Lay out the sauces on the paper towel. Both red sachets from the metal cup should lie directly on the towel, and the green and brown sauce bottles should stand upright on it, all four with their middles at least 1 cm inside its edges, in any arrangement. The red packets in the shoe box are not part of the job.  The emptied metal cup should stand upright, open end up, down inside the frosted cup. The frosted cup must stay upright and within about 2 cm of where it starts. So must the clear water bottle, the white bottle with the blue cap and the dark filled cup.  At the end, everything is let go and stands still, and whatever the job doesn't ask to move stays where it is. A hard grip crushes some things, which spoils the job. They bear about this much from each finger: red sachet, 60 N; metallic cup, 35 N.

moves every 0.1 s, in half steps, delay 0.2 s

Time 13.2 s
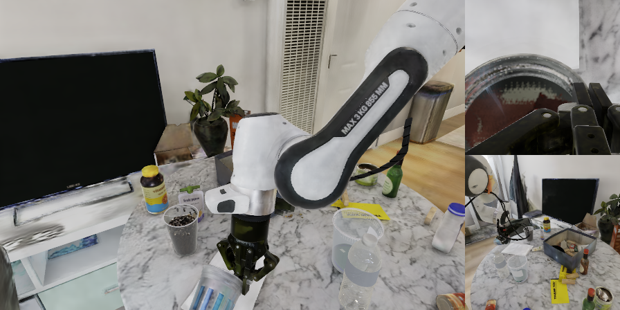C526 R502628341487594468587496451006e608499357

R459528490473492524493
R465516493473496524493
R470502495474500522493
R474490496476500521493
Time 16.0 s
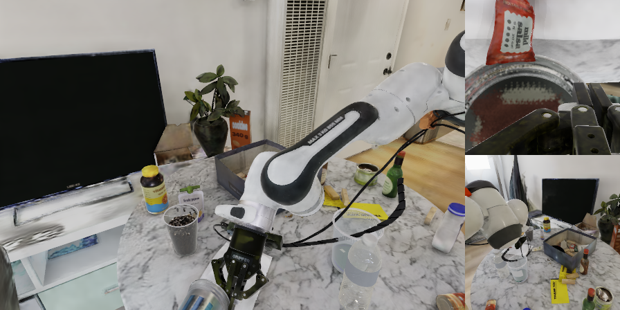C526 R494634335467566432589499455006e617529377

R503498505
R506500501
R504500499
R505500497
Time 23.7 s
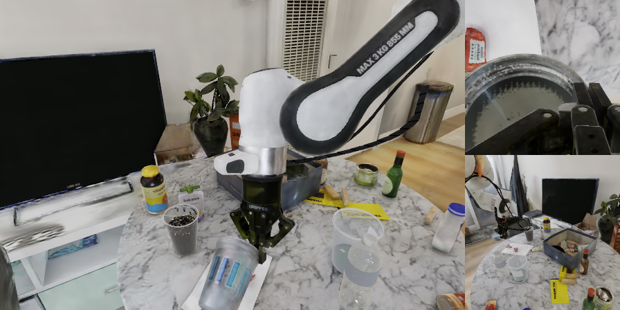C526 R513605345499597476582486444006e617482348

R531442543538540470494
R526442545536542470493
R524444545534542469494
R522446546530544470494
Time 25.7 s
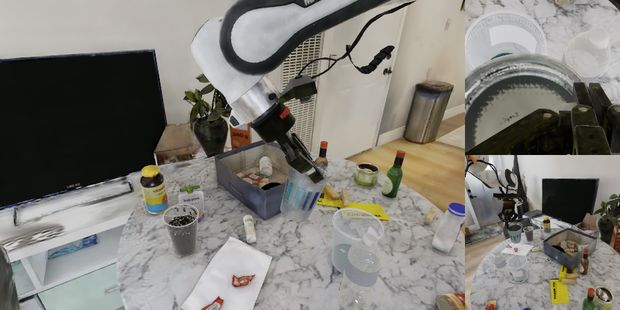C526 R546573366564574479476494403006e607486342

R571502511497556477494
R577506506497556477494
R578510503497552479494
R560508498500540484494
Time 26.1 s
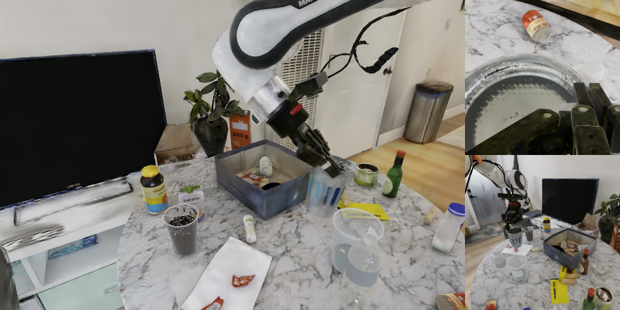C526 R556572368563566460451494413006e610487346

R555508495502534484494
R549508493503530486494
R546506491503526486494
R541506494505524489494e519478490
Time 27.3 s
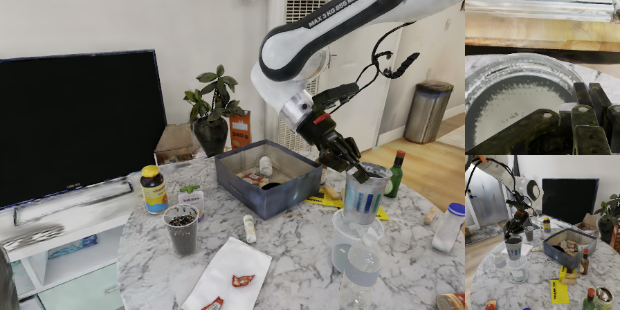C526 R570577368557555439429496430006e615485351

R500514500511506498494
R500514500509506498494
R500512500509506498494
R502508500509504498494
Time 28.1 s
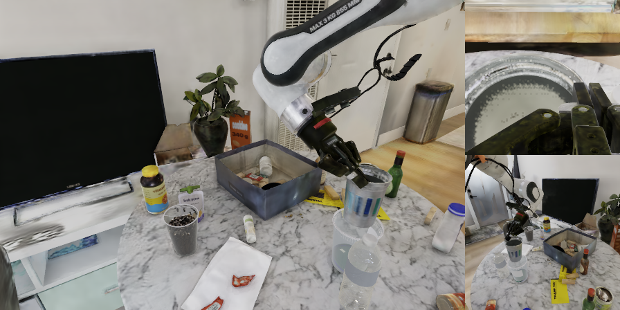C526 R569580367556557440427500432005e615485350

hold
hold
hold
hold
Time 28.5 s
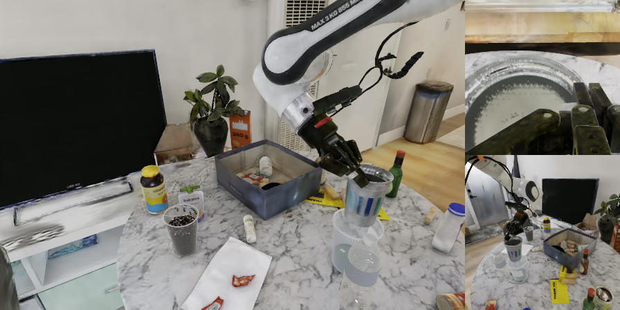C526 R570579367556557440427501432005e615484350

hold
R500524502
R500548502
R500572502
R499590504
R501600504
R501598506
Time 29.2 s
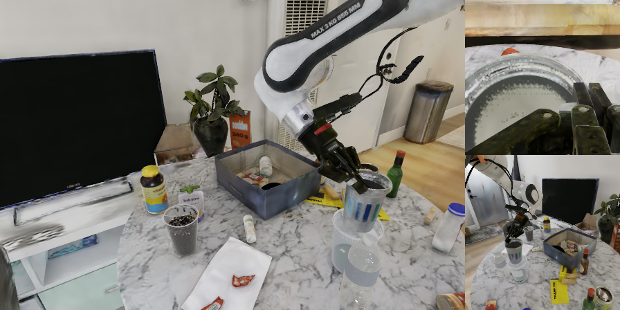C526 R570586367555558440426500432005e614486351

R500574508
R500562508
R500554510
R499548512
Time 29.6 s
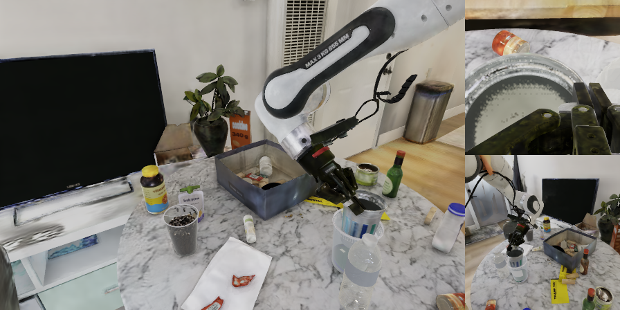C526 R570599366555557439426500433005e612491354

R499544512
R500536510
R500532510
R498530510
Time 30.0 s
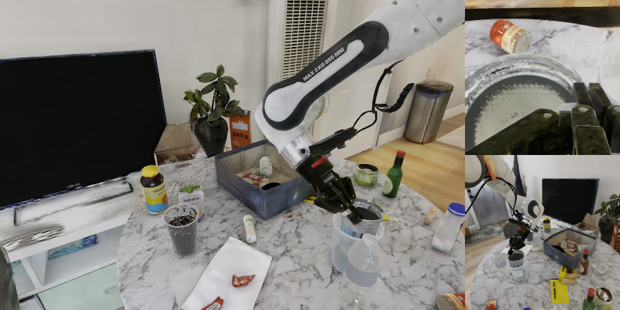C526 R570605366555557439426500433005e610493355

R497528512
R497528512
R499530512
R497526512
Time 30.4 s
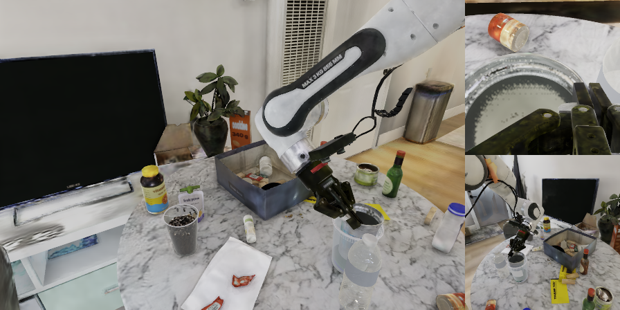C526 R570607366555557439426500433005e610495356

R497522512
R497516512
R497512514
R497510514
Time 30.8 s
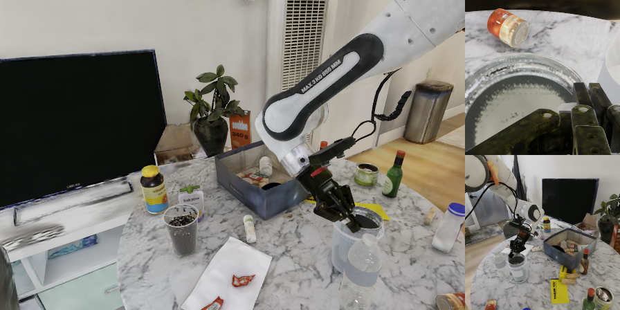C526 R570609366555557439426501433005e609496356

R497510514
R495508511
R496506507
R499502504
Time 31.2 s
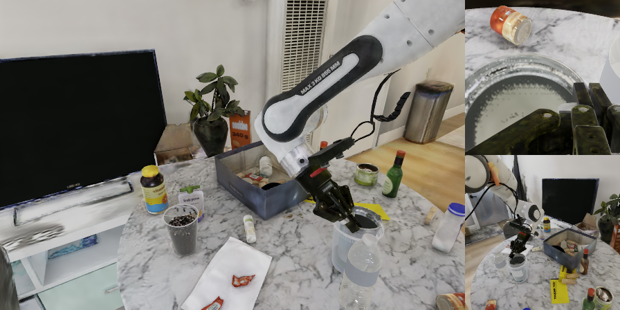C526 R570610367556558440427501432005e609496356

hold
R502494499
R502494499
R502494499
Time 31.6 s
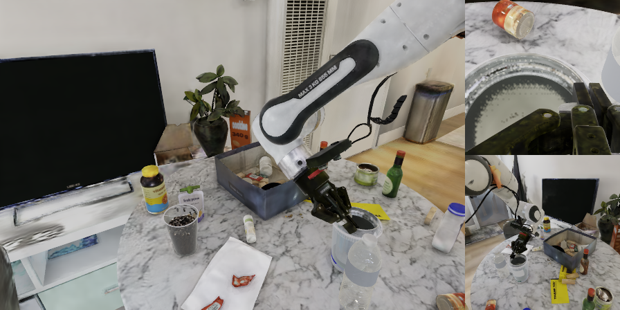C526 R569611368556558441427500431005e608498357

R502496499
hold
hold
hold
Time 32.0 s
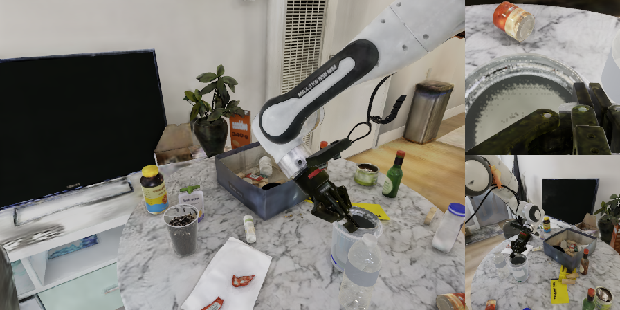C526 R570610368557557441427500431005e608498357

R500498498500502502524
R500498498500502502524
R500498498500502502523
R500498498500502502513
hold
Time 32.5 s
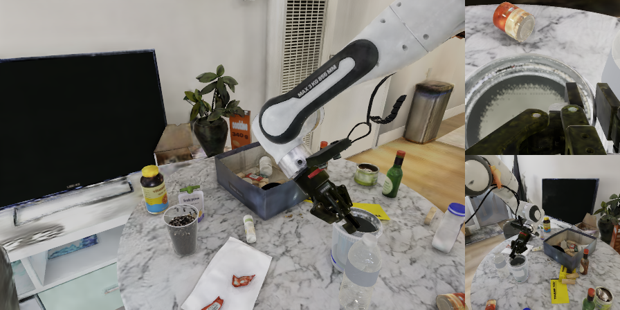C526 R570610368557557441427500431025e608498357

hold
hold
hold
R499498496
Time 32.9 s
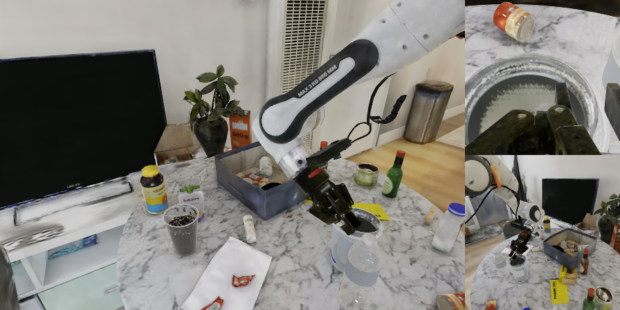C526 R570610368556557440427500431030e608498357

R499498496
R499500496
R499500496
R499474496
R499446498
R510406511503498503500
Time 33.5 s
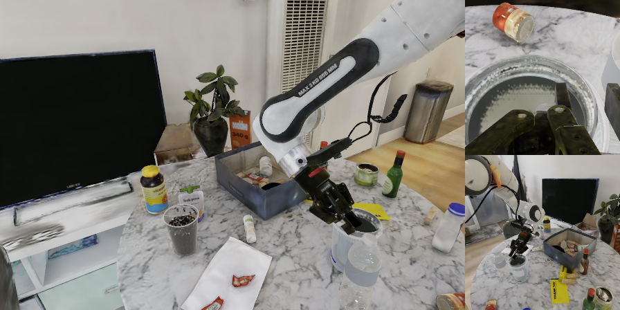C526 R570610368556557440427500432030e609496356

R522374520505498505500
R542392539510496511504
R559422554513496514500
R573454563517494516500
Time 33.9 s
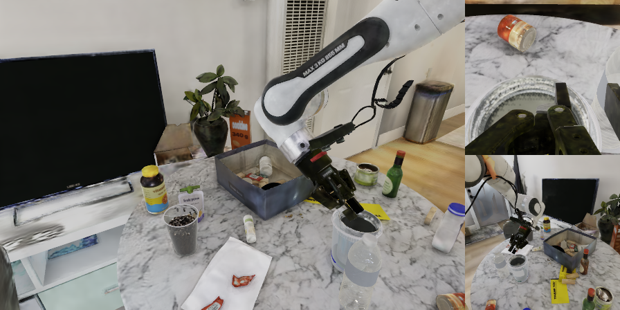C526 R570596371554561442427499432031e613490354

R561484552514494512500
R562500556516494512500
R563506561519492513500
R569506572521490515500
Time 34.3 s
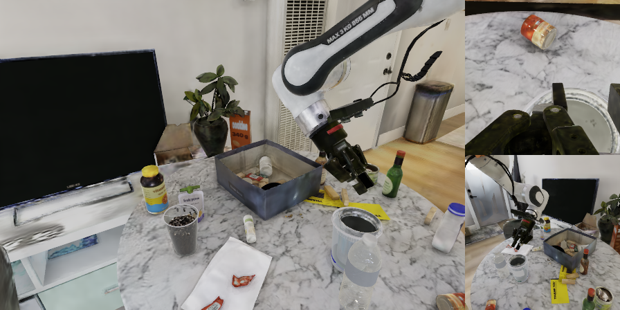C526 R579590379548568445427496432034e621480350

R558502559518490513500
R559498562519492513507
R560498566521490513507
R566498574523490516505
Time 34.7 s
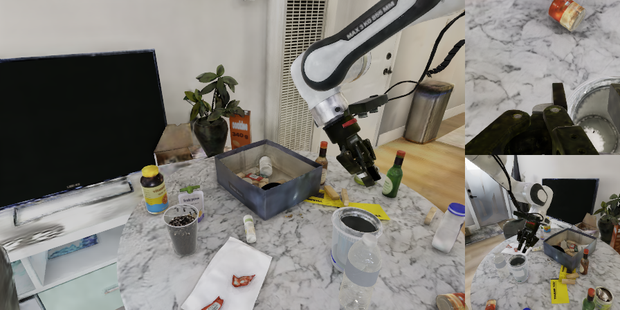C526 R587591389542577452429496430039e628475347

R555496561518492513500
R557496561518492513500
R558496568519490515500
R564498575521490515500
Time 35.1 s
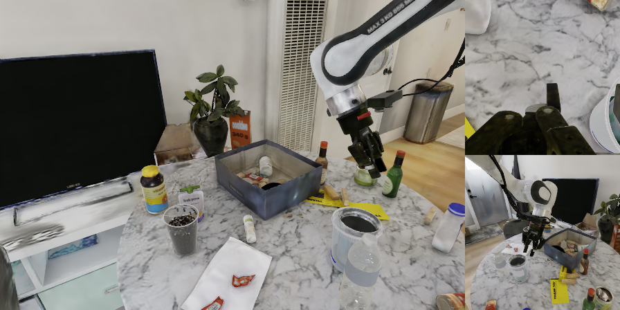C526 R595590398536584459430496429041e633471344

R553498562518490513500
R557496563518490513507
R556496567519490513507
R561496577521490515500
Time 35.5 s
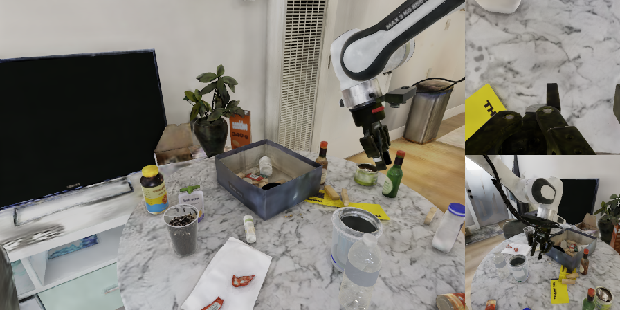C526 R603590406530589466431495427044e638468342

R553496562518490511500
R554494565518490511500
R556496567519490513500
R560496576521490515500
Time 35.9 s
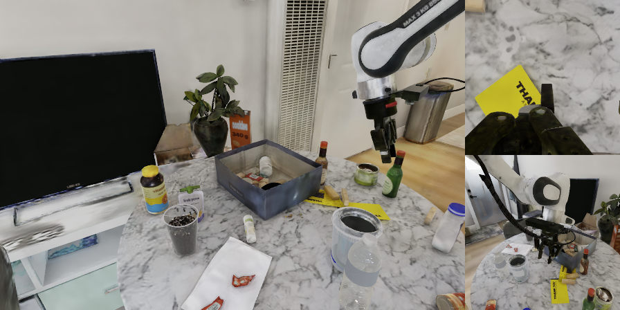C526 R611590415523594474433496426048e642466340

R551496562516492512500
R551494562516492512507
R548496565517492514507
R550496574519492517505
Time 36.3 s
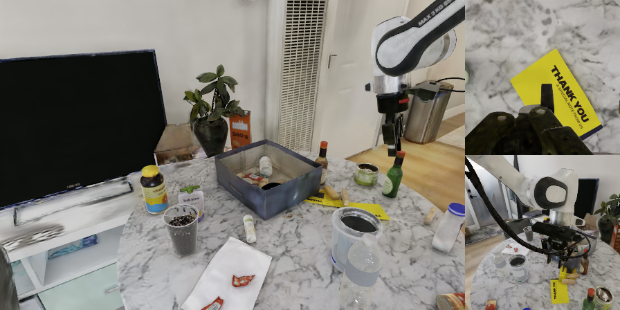C526 R620590426516597484436498424053e645465339

R541496559515494514500
R542500562513494514500
R543504566513492515500
R548506574515492516500
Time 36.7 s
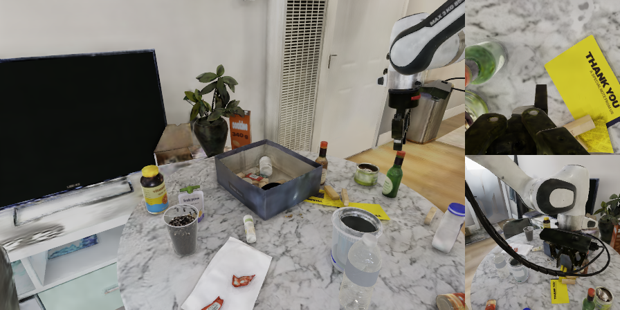C526 R628590435508599492437499422055e648465339

R540508563511494513500
R537518560508494508500
R527526558505494505500
R523530559503494505500
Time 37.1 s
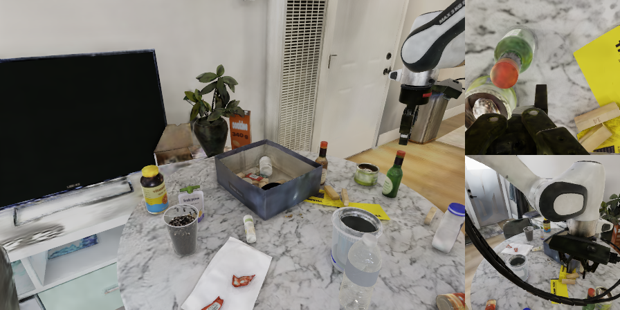C526 R636590442502600498438500422055e650465340

R519528558503494503500
R517524558
R508518549
R505518547
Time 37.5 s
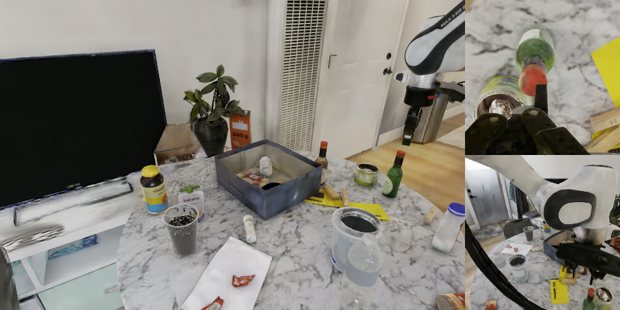C526 R640592445501600500439500421055e651466343

R502518544
R504518544
R506520545
R506520543
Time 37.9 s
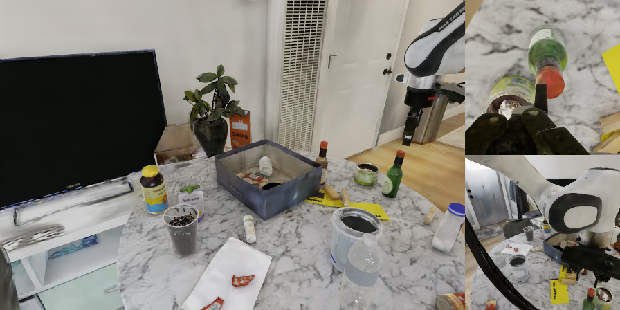C526 R642593448501600500439500421055e651468345

R506520543
R501516537
R498514534
R496510532
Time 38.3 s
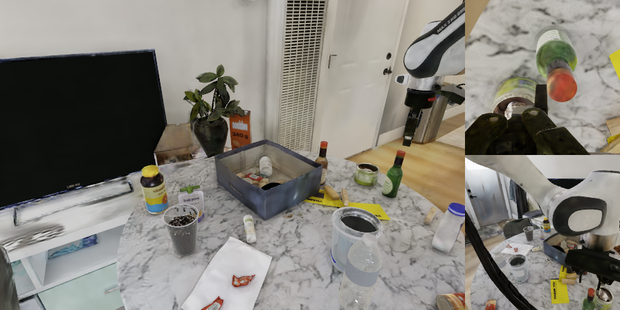C526 R643595449501600500439500421055e651469347

R495510530
R495510530
R495510530
R496510526
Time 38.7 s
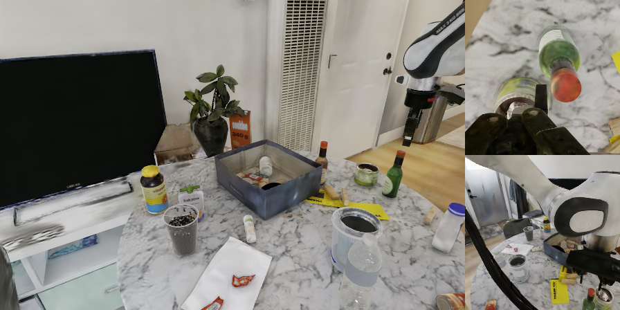C526 R643595450501600500439501421055e651469348

R498508518
R498504510
hold
R499496498
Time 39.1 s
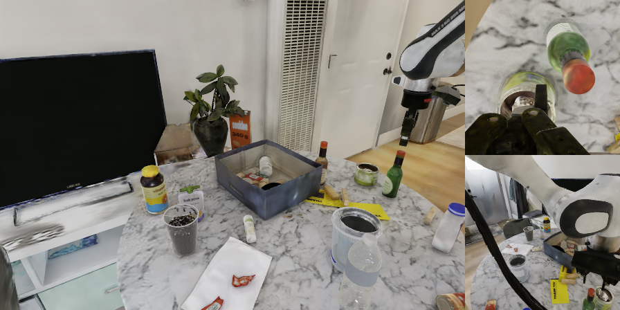C526 R643597454501600500440501420055e651471350

R499494494
R500496492
R500496492
R500496492
R500496492
R500496492
R499496494
R499496494
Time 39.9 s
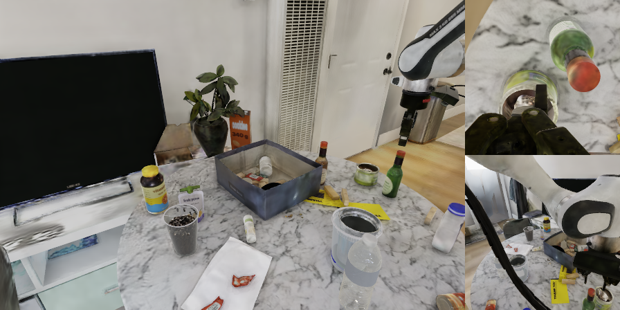C526 R643597454501600500440501420055e651471351

R499496496
R499496496
R501498496
R501500496
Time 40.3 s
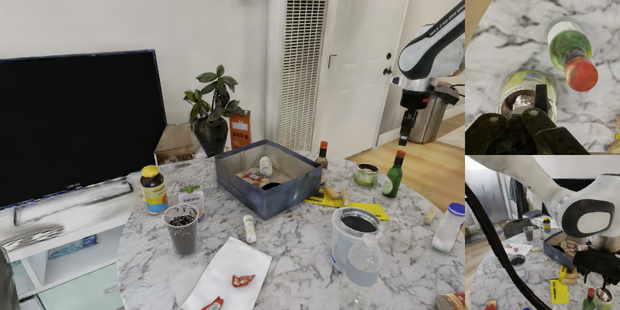C526 R643596454501600500440500420055e651471351

R501502496
R501502496
hold
hold
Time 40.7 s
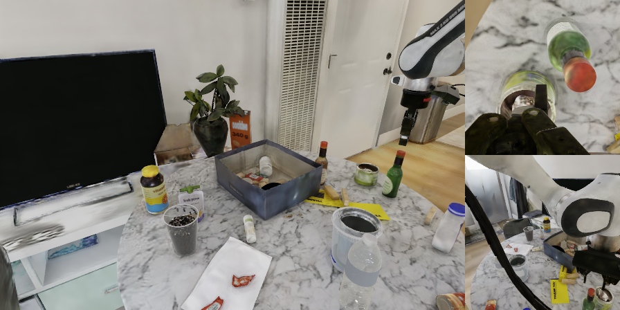C526 R643596453501600500440500420055e651471350

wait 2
R500522502
R498542500
R500562502
R499578506
R498576510
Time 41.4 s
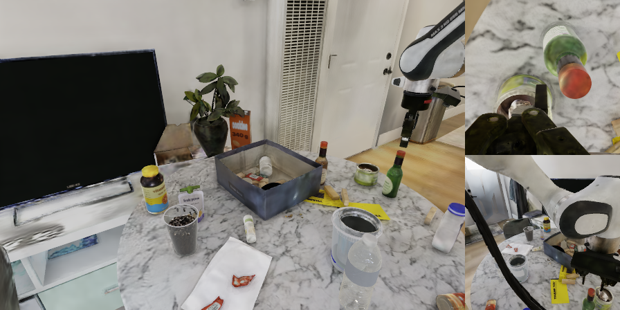C526 R643600451501600499440500420055e650472352

R497570514
R496550516501500502492
R496532517501500502492
R496520517502500500489
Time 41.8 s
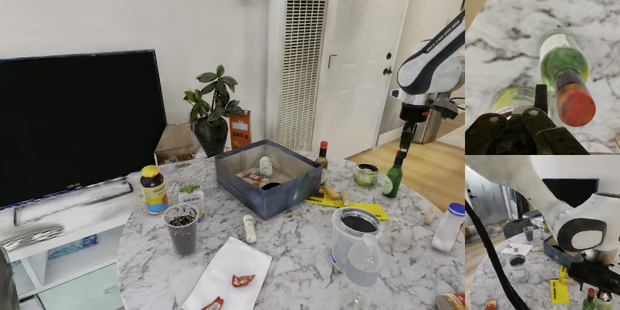C526 R643607450501600499440499420052e650473354

R497514520504498501495
R497514520504498501460
R498514518502498500460
R497514514502500500462
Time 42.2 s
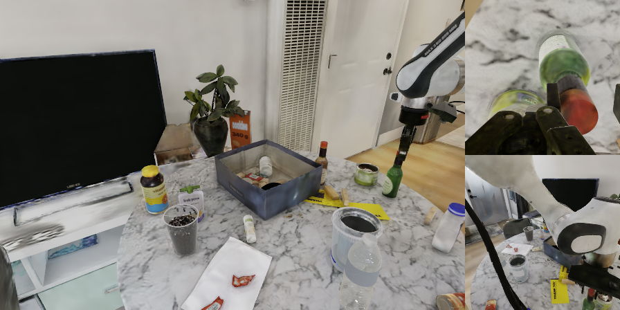C526 R643608451500600499440500420038e650474355

R497512512500500500471
R498510510500500500474
R498510508500500500474
R499510506500500500474
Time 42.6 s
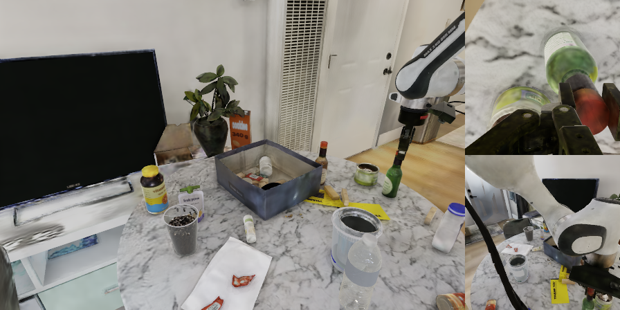C526 R643609452500600500440500420025e650475356

R497510503
R498510501
R498510500
R499510498
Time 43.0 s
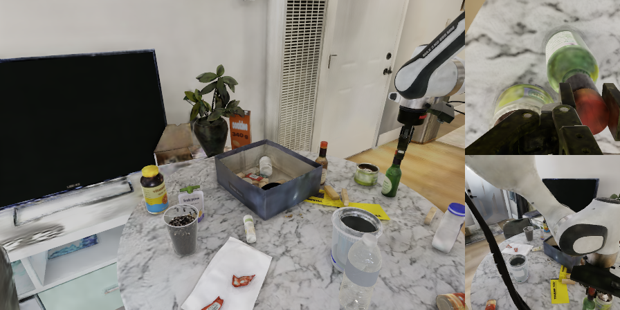C526 R643609453500600500440501420025e650475356

R500490498
R500470498
R500442498
R500416498
R501406496
R502400492
R503418486
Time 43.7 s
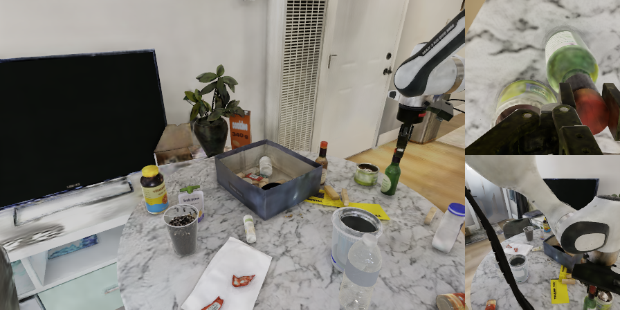C526 R642605454500600500440500420024e650474355

R506436483
R507452481
R507460481
R506462483
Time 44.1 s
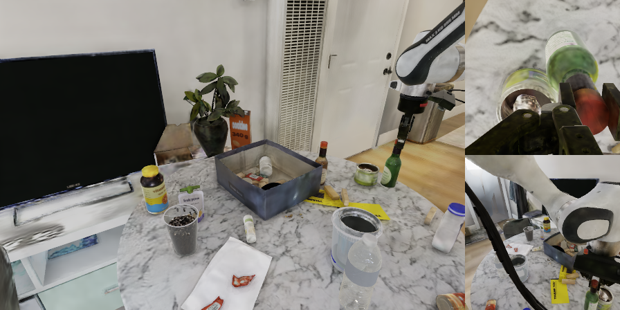C526 R642600455500600501440500420024e650472353

R506462483
R508464485
R507472487
R507484489
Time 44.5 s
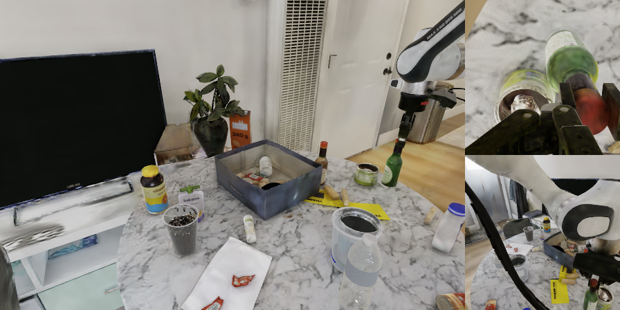C526 R642597454500600500440500420024e650472351

R504498491
R503506495
R500510498
R499506504
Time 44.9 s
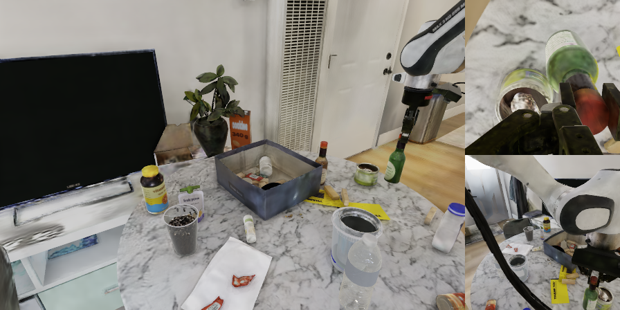C526 R643594452500600500440500420024e651470349

R499504506
R498502508
R498502508
R498502508
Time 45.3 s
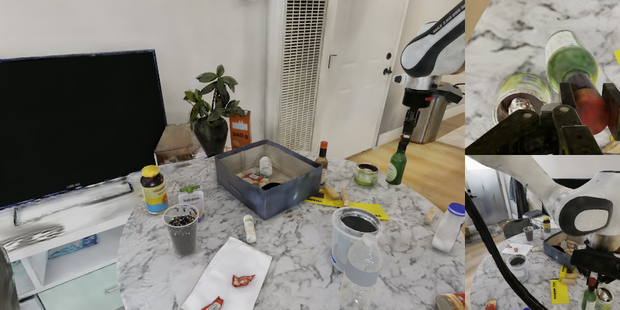C526 R643595452500600499440500420024e651470349

R498502508
R498502508
R499502506
R499504506
R501504504
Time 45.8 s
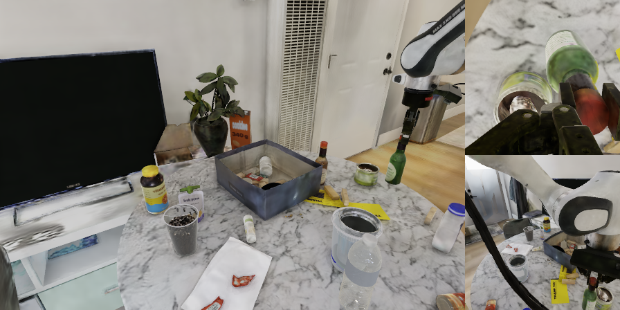C526 R643595452500600500440500420024e651470349

R501504504
R501502504
R501502504
hold
hold
